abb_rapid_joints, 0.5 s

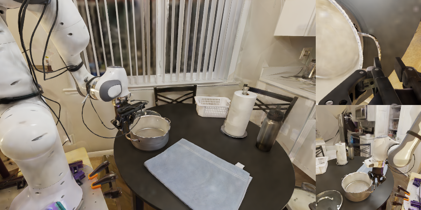R joints 6 -6 25 -162 5 159 -70, 334 185 144, 5 0 -100, -99 -13 -5, 28. Camera 91 -482 628, 51 75 -43, 83 -56 1
MoveAbsJ [5.7,-6.3,25.5,-161.9,5.0,159.0,-69.7], vmax, fine, tool0;
g_MoveTo 27.7;

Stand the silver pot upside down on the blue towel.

MoveAbsJ [5.9,-5.4,25.0,-160.7,5.9,158.9,-71.1], vmax, fine, tool0;
